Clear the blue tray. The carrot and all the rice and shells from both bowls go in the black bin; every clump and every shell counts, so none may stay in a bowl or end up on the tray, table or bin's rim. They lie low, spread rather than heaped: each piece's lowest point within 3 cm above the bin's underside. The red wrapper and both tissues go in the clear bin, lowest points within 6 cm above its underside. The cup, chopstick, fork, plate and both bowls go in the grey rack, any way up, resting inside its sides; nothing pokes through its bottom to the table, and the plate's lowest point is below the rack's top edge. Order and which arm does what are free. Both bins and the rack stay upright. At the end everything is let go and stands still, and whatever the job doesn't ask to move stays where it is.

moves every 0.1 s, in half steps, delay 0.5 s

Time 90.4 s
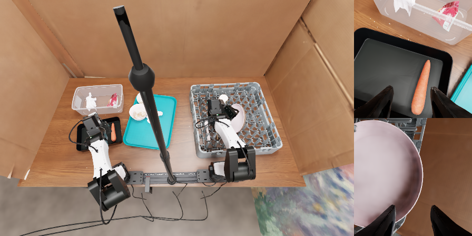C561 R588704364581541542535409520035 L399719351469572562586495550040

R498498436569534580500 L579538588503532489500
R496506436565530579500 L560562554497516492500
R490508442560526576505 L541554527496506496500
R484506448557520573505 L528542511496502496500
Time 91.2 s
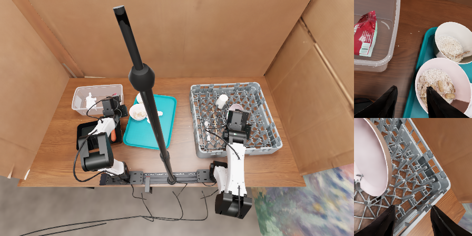C561 R596698337566563541574457448036 L423727385505569573598481511033

R477494520514486511500 L508520491
R483492514510490507500 L508520491
R490492510508492503500 L507518493
R492492509507494501500 L503512494
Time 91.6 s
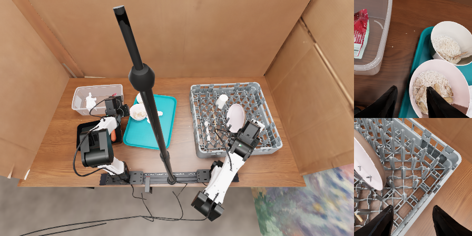C561 R598699327555570545571490430039 L424729387506568573597480510033

R493492507507494501500 L501506496
R494492506506496500500 L500504497
R496494504
R500494503
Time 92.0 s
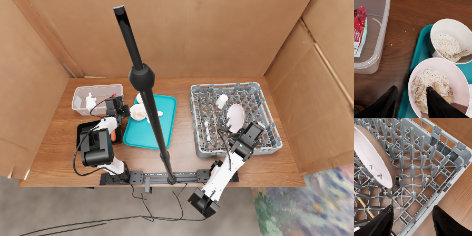C561 R596700329549571550574497432039 L425730387507569572597479510033

R500496503
hold
hold
hold
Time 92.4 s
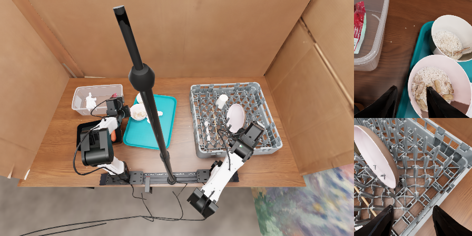C561 R595699329547571552575499434039 L425731386507570571597480511033

L503516503
L506532506499500499500
L506554514
L503564523
L501562521
L501556518
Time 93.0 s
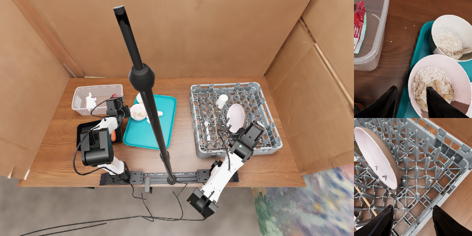C561 R595699330547570553575500434039 L425731386507570571597480511033

L500534514
L499518513
L497502511506498500500
L497492511506500500500
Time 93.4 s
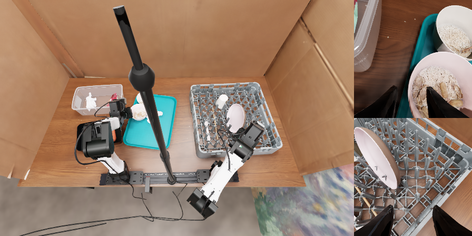C561 R595699330547570553575500434039 L426741389507571570597479511033

L499492507
L497494506
L497494506
L497494506
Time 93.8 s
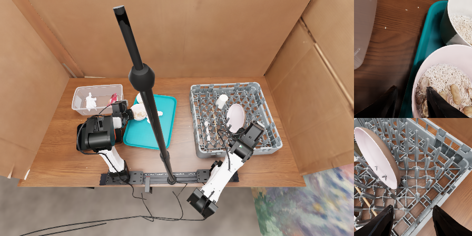C561 R595699330547570553575500434039 L427748390507571570597479511033

L499494504503500500467
L500494506503500500467
L499494504503500500490
L497498503501500501495
L499498501501500501495
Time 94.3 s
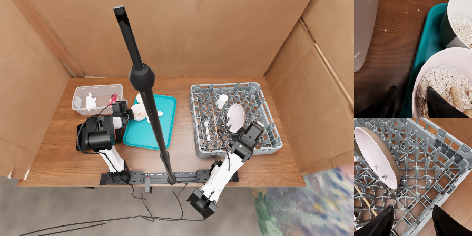C561 R595699330547570553575500434039 L426747391507571570597479511033

L500498503501500501495
L494458506504500501495
L492418509508500503495
L483392506510500501495
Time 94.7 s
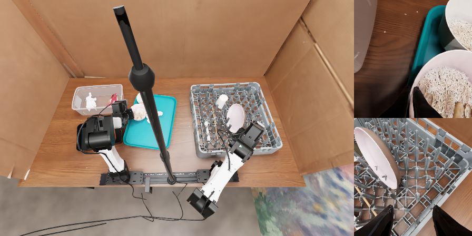C561 R595699330547570553575500434039 L427747391508570571597478511006

L472366517517500503495
L472390520517500503495
L483428514513500501495
L494460508508502500495
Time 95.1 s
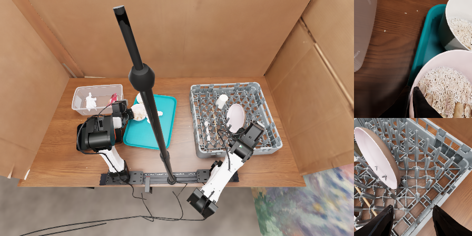C561 R595699330547570553575500434039 L427747390508572569597478512006

L497466508508502500495
L496462513508502500495
L496462513508502500495
L496462513511502500495
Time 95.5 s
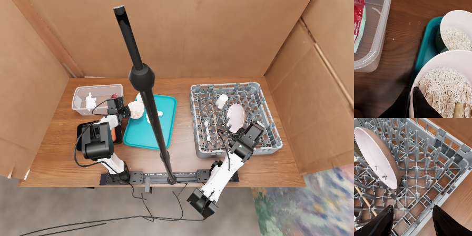C561 R595699330547570553575500434039 L424736389506572569597480513006

L494458517511502500495
L496462516511502500495
L499468513510502499495
L501484504
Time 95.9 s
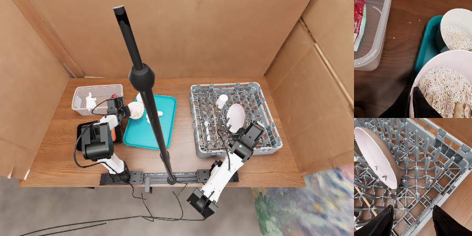C561 R595699330547570553575500434039 L424736388506573568597480513005

L501496501
hold
hold
hold
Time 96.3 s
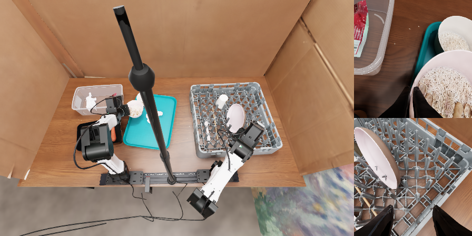C561 R595699330547570553575500434039 L423733389506571570597480512005

hold
hold
hold
L484508473493498507495
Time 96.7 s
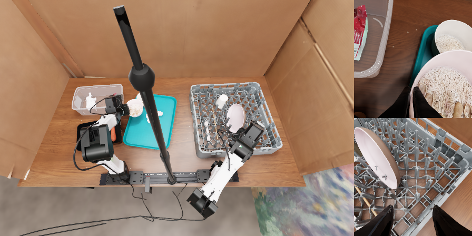C561 R595699330547570553575500434039 L423731390507570571597479511005

L469512449487496516495
L445500414482498527495
L429494387480500537495
L412486367477504545495
L406480362475510551495
L388478377473514558495
L373476393475516562495
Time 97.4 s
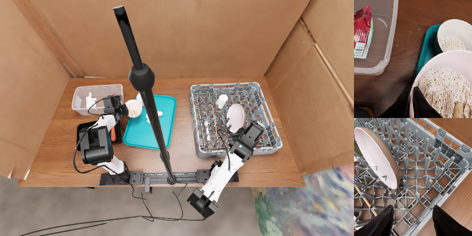C561 R595699330547570553575500434039 L421730386505571570598482512005

L356504413466518562495
L343520431462520561495
L363536442455522565495
L387552444449520565495
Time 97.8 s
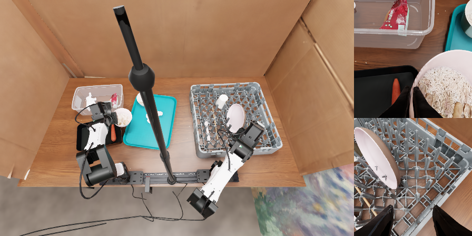C561 R595699330547570553575500434039 L404721364487577563599506513006

L446534463453518572495
L491528472455512574495
L520530475453504569495
L520522475456496569495
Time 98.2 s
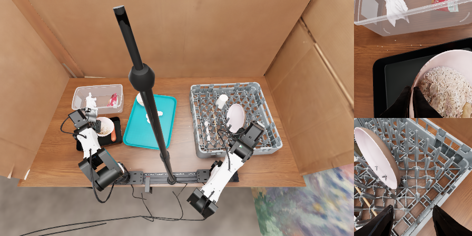C561 R595699330547570553575500434039 L381719353467577555594534508006

L511540463455488562495
L510560456449486557495
L508560455451484550495
L510556453452484548495
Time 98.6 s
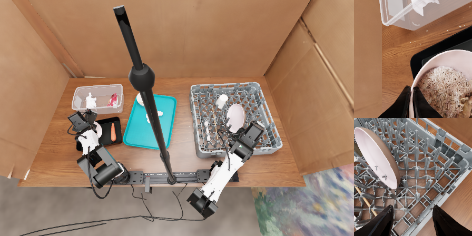C561 R595699330547570553575500434039 L371719353443565550572569493006

L511540455458486545495
L513536456459486541495
L511538458460486537495
L513540459460488534495
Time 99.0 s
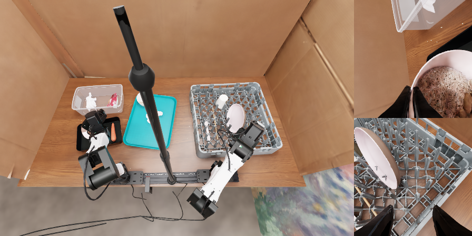C561 R595699330547570553575500434039 L374719355424547546545588484006

L515540459459488533495
L517540460459488533495
L515540465458490531495
L515542465456490530495
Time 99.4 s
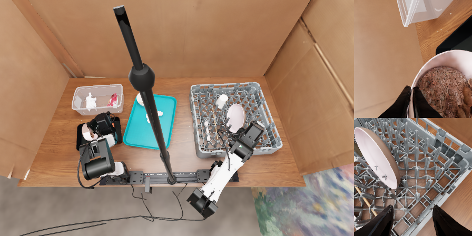C561 R595699330547570553575500434039 L376720354413530540523595478006

L513542467459490521495
L511542472462492513495
L503526477472494506495
L497514486482496501495
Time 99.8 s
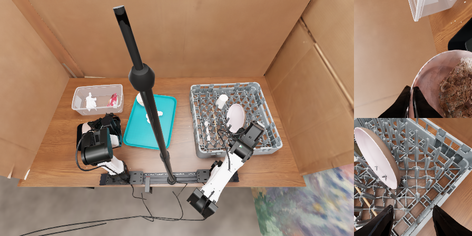C561 R595699330547570553575500434039 L377719354408514537505597475005

L499514487487496499495
L500512489493498499495
L500508489
L500510489494496500495
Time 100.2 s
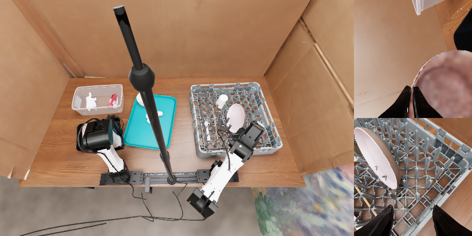C561 R595699330547570553575500434039 L378719353406505534493594467005

L501510487494496500495
L501510487494496500495
L501510490
L501512490
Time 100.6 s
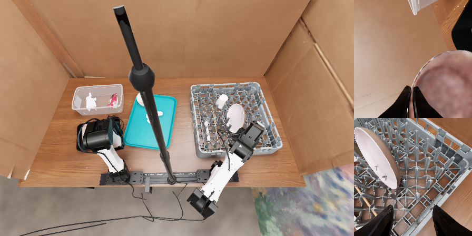C561 R595699330547570553575500434039 L378720353406506533493593463005

L501512490
L501512490
L501512493
L501510496
L501506499
L503504500
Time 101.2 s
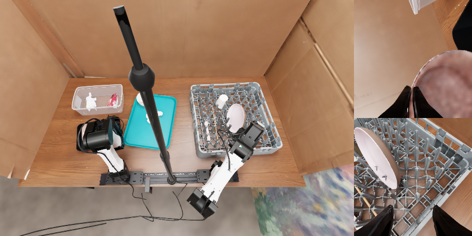C561 R595699330547570553575500434039 L378720353406506533493593463005

hold
hold
hold
L504474507511500491495
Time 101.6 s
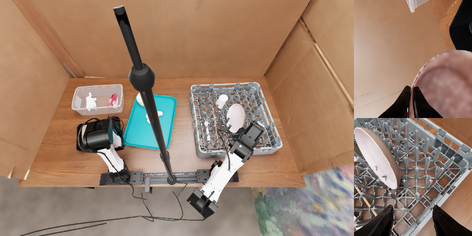C561 R595699330547570553575500434039 L378721352405506532493592461005

L509448514523500486495
L513416518538500482495
L514406525547500482495
L521418524542502477495
L526426528541506473495
L535426532544506470495
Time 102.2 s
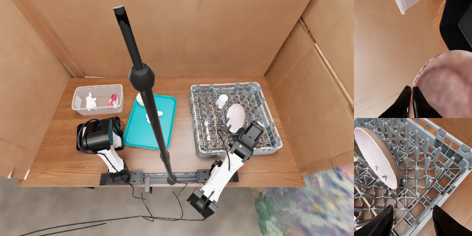C561 R595699330547570553575500434039 L378723350406514530498588453005

L543424537544506467495
L558430541541504465495
L568436539541502462495
L592458549535502459495
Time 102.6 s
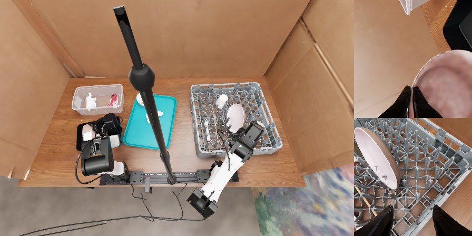C561 R595699330547570553575500434039 L381715351408524531509590458005

L609478555530500456495
L632484563528500449495
L646486563528498443495
L657480566531498438495
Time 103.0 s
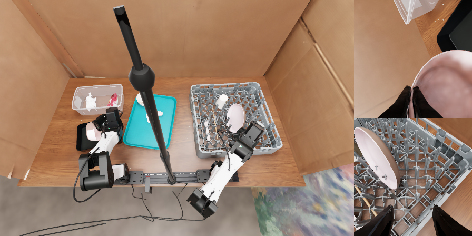C561 R595699330547570553575500434039 L389711353413536534521589459005

L661480565530496433495
L666486560522498432495
L668488558517500432495
L671490555513502431495
